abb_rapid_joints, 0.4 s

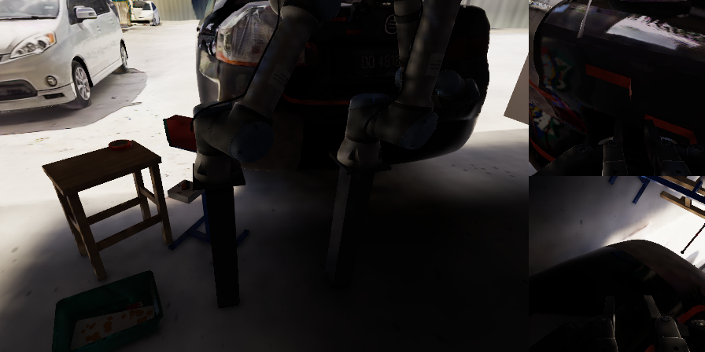R joints -154 -96 -144 -56 139 110, 174 -450 665, 55 59 -59, -11 75 65, 27. L joints -150 -127 -45 -84 143 287, 463 -383 1045, 76 27 -59, 33 -94 0, 21. Camera -888 276 1096, 85 -18 -49, -20 -98 0
T_ROB_R: MoveAbsJ [-154.3,-95.9,-143.7,-56.5,138.9,110.1], vmax, fine, tool0;
T_ROB_R: g_MoveTo 26.7;
T_ROB_L: MoveAbsJ [-149.7,-126.6,-44.8,-83.8,142.7,287.4], vmax, fine, tool0;
T_ROB_L: g_MoveTo 20.7;

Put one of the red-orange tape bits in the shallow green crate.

T_ROB_R: g_MoveTo 26.3;
T_ROB_L: MoveAbsJ [-148.0,-126.8,-45.6,-80.9,142.6,290.2], vmax, fine, tool0;
T_ROB_L: g_MoveTo 19.9;
